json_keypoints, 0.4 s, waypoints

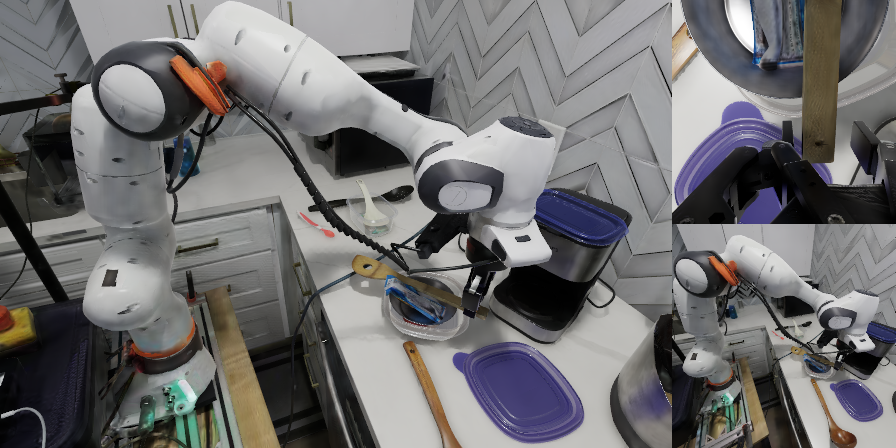R 543 -277 89, 4 2 -100, 88 47 4, 46. Camera 119 -564 582, 36 74 -57, 90 -44 -2
{"arm": {"points": [538.8, -278.7, 209.1, 514.1, -292.4, 87.8, 572.7, -261.1, 90.6]}}

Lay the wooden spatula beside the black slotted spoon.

{"arm": {"points": [534.4, -276.3, 197.0, 510.8, -290.0, 75.6, 568.5, -258.2, 78.7]}}
